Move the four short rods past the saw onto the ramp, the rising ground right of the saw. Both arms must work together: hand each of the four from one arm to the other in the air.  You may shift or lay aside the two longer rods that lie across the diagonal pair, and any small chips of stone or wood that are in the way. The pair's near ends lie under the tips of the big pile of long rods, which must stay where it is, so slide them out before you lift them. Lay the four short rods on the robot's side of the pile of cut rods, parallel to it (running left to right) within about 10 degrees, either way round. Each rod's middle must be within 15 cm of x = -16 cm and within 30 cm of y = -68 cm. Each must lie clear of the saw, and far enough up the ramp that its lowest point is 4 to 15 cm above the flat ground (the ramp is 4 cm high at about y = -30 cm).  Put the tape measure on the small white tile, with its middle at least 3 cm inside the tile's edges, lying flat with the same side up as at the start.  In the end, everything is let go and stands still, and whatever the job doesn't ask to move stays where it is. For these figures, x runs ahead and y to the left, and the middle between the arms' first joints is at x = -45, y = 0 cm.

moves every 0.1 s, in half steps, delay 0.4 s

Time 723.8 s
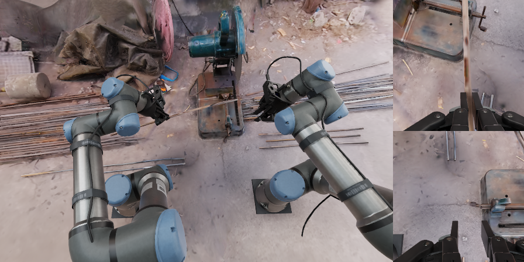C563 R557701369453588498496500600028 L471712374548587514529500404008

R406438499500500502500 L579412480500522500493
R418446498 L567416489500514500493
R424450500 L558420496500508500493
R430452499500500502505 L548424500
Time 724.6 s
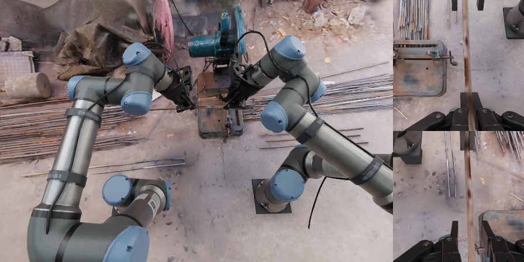C563 R525679368451587498496500600028 L497682368550586502504500400008

R488490499 L510486501
hold
hold
hold
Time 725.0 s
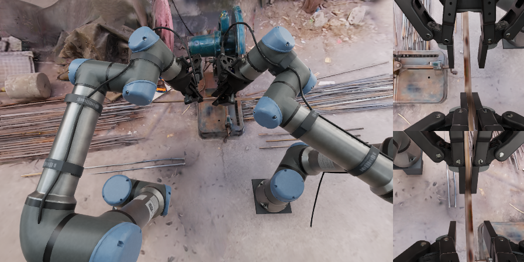C563 R514672368450587498496500600033 L504670368550586502504500400008

hold
R500500500500500500480
R500500500500500500480
R500500500500500500467
R500498500500500500483
R500498500500500500487
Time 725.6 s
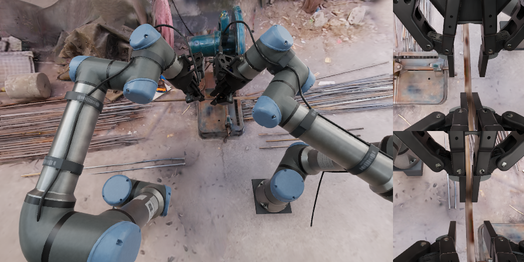C563 R514671368450587498496500600033 L504670368550587502504500400008

R500498500500500500491
R500498500500500500491
R500500500500500500491
hold
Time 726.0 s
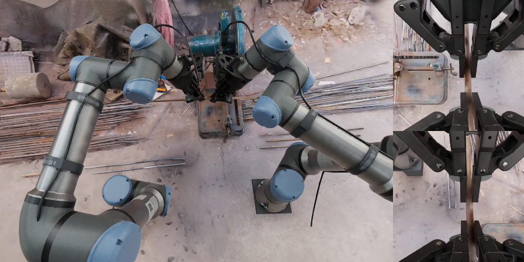C563 R514671368450587498496500600009 L505669368550587502504500400008

hold
L498502500500500500514
L498500500500500500513
L498500500500500500513
hold
L492488503
L486476501
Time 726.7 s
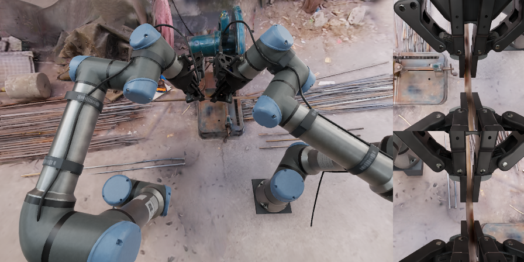C563 R514671368450587499496500600009 L505670368550586502503500400019

L478466502
L476466500
L482478501
L492490501
